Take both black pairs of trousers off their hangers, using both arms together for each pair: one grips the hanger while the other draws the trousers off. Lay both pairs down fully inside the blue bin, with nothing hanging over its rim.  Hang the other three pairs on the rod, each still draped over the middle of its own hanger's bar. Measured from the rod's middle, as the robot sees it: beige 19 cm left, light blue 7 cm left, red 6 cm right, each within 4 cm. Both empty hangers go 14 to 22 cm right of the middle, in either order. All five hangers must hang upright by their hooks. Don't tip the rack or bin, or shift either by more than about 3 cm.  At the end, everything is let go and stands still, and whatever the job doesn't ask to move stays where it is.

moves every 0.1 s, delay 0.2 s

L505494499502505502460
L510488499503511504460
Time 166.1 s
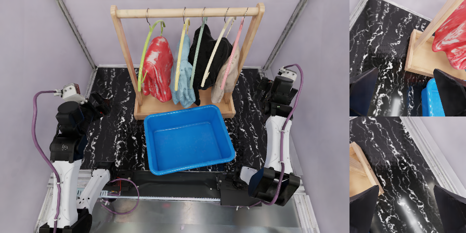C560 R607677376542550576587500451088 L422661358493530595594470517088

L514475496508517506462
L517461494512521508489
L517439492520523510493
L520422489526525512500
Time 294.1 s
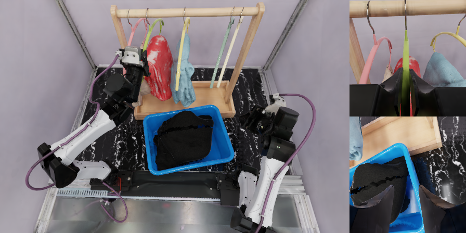C560 R572674347486549586590542491040 L472621390519467592598503481011

L500496500
L500496500
L501494500
L501491500501500499490
L500488499
L500484497502500499490
L500485497
L500486497503500498490
L499487498503500498490
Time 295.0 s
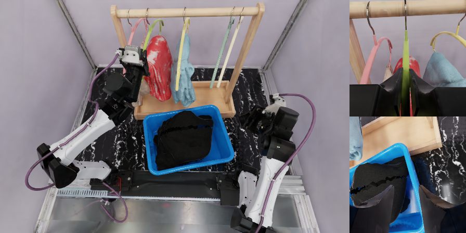C560 R572674347486549586590542491040 L472621390519467593598504481011

L498488498503500498490
L498488499503500498490
L498487498503500498490
L498488498503500498490
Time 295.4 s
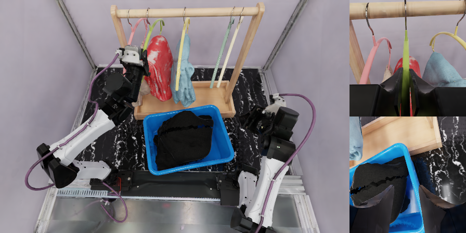C560 R572674347486549586590542491040 L472621390519468593598504481011

L499490499
L500495500
L500498500
hold
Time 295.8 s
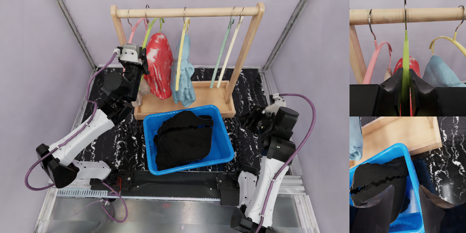C560 R572674347486549586590542491040 L472618389519466592598502481011

hold
hold
hold
hold
hold
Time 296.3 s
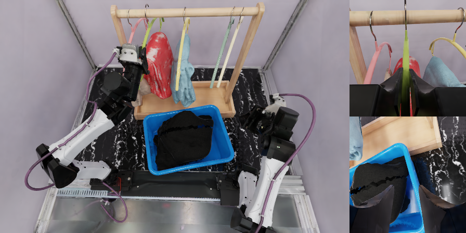C560 R572674347486549586590542491040 L472617389519465592598502481011

L501502501
L501502501
L501502501
L500500498498499502490
L500499496496498503490
L499494492497498503490
L498490489497498502490
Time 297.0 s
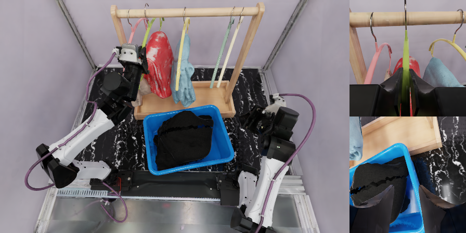C560 R572674347486549586590542491040 L472617389519464592598502480011

L494491486497497502490
L491493484497496502490
L488495480497495502490
L485497477498494501490
